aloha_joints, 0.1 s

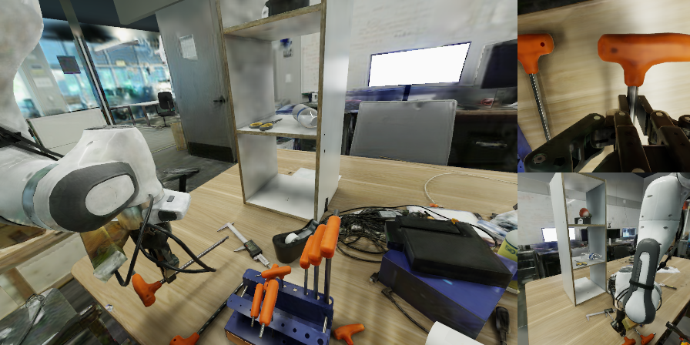R joints 18 19 -1 -159 0 179 27, 347 111 81, 0 0 -100, 17 99 0, 11. Camera 204 -277 479, 73 53 -42, 55 -83 -8
[0.321, 0.329, -0.014, -2.777, -0.006, 3.126, 0.480, 0.13]

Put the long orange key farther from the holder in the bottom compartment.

[0.272, 0.351, -0.011, -2.614, -0.008, 2.986, 0.434, 0.00]
